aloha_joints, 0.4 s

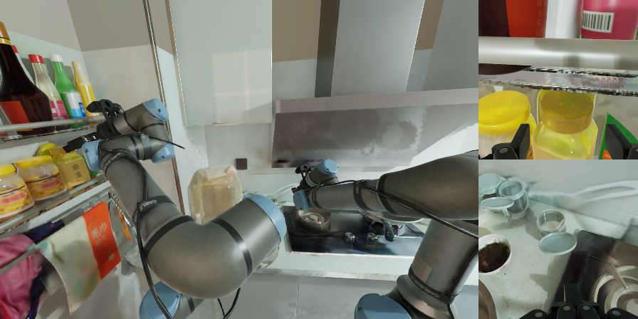R joints -67 -87 -123 -18 91 1, 574 -202 258, 63 27 -73, 38 -93 -1, 1. L joints -37 -55 -104 -48 132 -19, 169 606 654, -13 94 -31, 99 13 1, 71. Camera -337 1 757, 95 12 -30, 11 -99 -6
[-0.639, -0.954, -1.817, -0.843, 2.301, -0.331, 0.81, -1.164, -1.514, -2.153, -0.320, 1.581, 0.017, 0.01]

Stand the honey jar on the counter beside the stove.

[-0.639, -0.954, -1.817, -0.843, 2.301, -0.331, 0.82, -1.298, -1.286, -2.167, -0.612, 1.585, 0.025, 0.01]
